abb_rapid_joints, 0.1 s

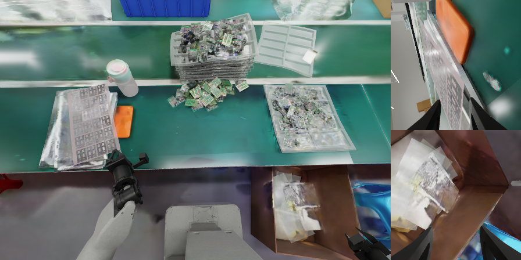R joints 40 0 -74 126 29 8 79, 87 -631 -66, 56 -16 -81, 54 -67 51, 49. L joints -19 41 2 -143 -89 51 70, 437 375 72, 79 47 -40, -40 -12 -91, 30. Camera 294 72 715, 35 -3 -94, -3 -100 2
T_ROB_R: MoveAbsJ [40.0,0.3,-73.9,125.7,29.1,8.2,78.6], vmax, fine, tool0;
T_ROB_R: g_MoveTo 48.8;
T_ROB_L: MoveAbsJ [-19.2,41.1,2.4,-142.8,-89.2,50.9,70.3], vmax, fine, tool0;
T_ROB_L: g_MoveTo 29.7;

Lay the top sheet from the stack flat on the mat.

T_ROB_R: g_MoveTo 49.9;
T_ROB_L: MoveAbsJ [-17.7,34.8,3.5,-140.3,-90.2,45.7,67.9], vmax, fine, tool0;
T_ROB_L: g_MoveTo 29.8;
